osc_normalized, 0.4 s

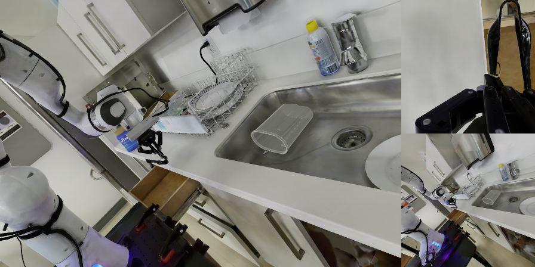R 391 266 75, -1 2 -100, -99 16 2, 6. Camera 164 -696 443, 38 84 -38, 63 -54 -55

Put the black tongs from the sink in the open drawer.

[-0.363, 0.241, -0.077, 0.004, -0.001, 0.153, 0.99]
